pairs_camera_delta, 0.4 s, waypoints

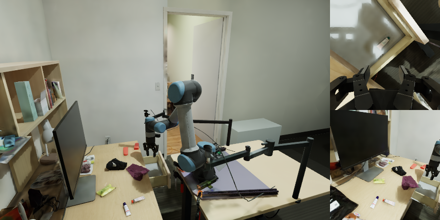R -111 357 1453, 2 99 17, 87 6 -49, 53. Camera 813, 0 -95 -30

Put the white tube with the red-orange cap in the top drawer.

position x=-35 y=+11 z=-58 rotation rx=+0.4 ry=-23.4 rz=-5.4 grip=+1
